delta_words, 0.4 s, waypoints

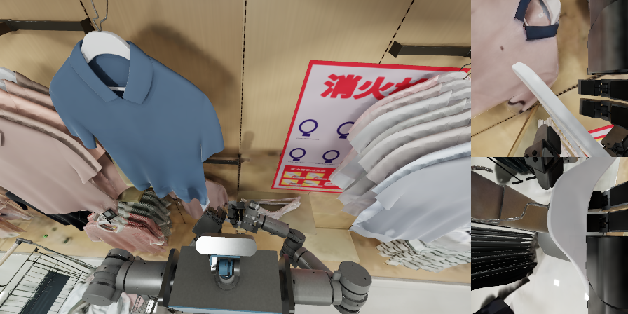R 18 1113 453, -10 56 -82, -60 -69 -40, 26, tips -107 -48 145, -122 -89 135, -97 -104 131, -52 -80 42, -35 -101 41. L -100 1150 518, 8 66 74, -7 -74 67, 56, tips -108 51 145, -125 107 147, -103 127 148, -47 84 39, -29 104 39. Camera 1387, 0 75 66, 100 0 0

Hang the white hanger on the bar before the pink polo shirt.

R right 1 down 1 away 2 tipaway 0 close 6t500500500i500500500m500500500r500500500l500500500 L right 0 tipaway 1 close 41t499509493i518480492m519476490r500500499l500500500
